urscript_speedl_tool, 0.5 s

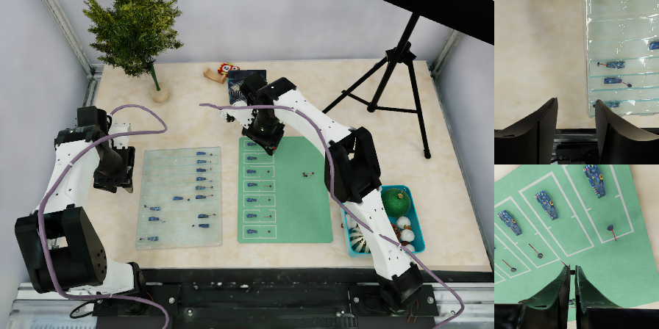R 40 908 552, -18 98 8, 46 1 89, 5. L -335 847 413, 1 97 24, 100 -1 -1, 40. Camera 959, -2 87 49, 100 2 0

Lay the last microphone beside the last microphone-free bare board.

speedl(in_tool([-0.005, 0.000, 0.026, 0.00, 0.00, 0.00]), a=5) # right
rq_move(255) # right
speedl(in_tool([0.000, 0.000, 0.000, 0.00, 0.00, 0.00]), a=5) # left
rq_move(139) # left
